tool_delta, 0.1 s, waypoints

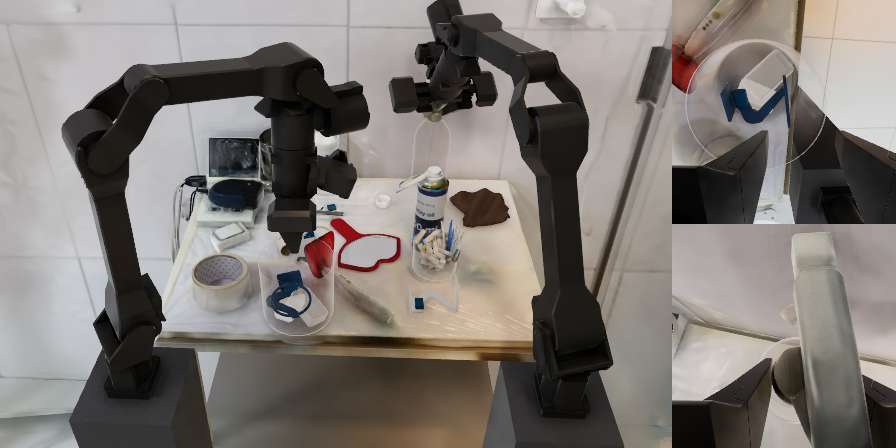R 181 559 1114, -10 82 56, 98 0 17, 27. L -61 569 743, -1 99 -13, 2 -13 -99, 41. Camera 741, 0 59 81, 100 0 0

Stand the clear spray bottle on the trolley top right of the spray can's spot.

R488500518500501499489 L500500500500499500499
